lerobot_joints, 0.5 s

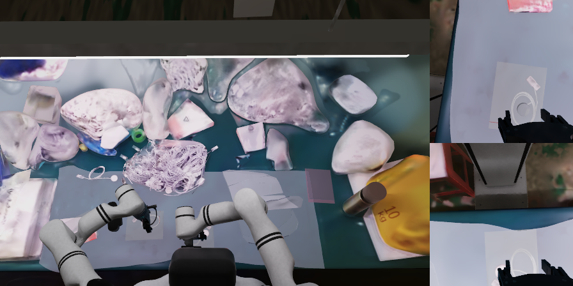R joints 97 112 -158 -72 -94 -66 95, 219 42 48, 0 -1 -100, 2 100 -1, 64. L joints -39 -85 126 94 119 87 -334, 288 220 48, 0 0 -100, 98 19 0, 63. Camera 24 -42 1283, 44 0 -90, -1 -100 0
{"right_j1.pos": 97.1, "right_j2.pos": 112.0, "right_j3.pos": -158.0, "right_j4.pos": -72.1, "right_j5.pos": -93.6, "right_j6.pos": -66.0, "right_j7.pos": 95.2, "right_grip.pos": 99, "left_j1.pos": -39.0, "left_j2.pos": -84.9, "left_j3.pos": 126.0, "left_j4.pos": 94.1, "left_j5.pos": 119.4, "left_j6.pos": 87.1, "left_j7.pos": -334.0, "left_grip.pos": 98}

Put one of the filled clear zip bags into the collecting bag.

{"right_j1.pos": 95.0, "right_j2.pos": 113.7, "right_j3.pos": -157.3, "right_j4.pos": -71.0, "right_j5.pos": -96.1, "right_j6.pos": -66.6, "right_j7.pos": 94.9, "right_grip.pos": 100, "left_j1.pos": -38.2, "left_j2.pos": -85.6, "left_j3.pos": 127.0, "left_j4.pos": 92.9, "left_j5.pos": 120.5, "left_j6.pos": 85.7, "left_j7.pos": -333.4, "left_grip.pos": 100}
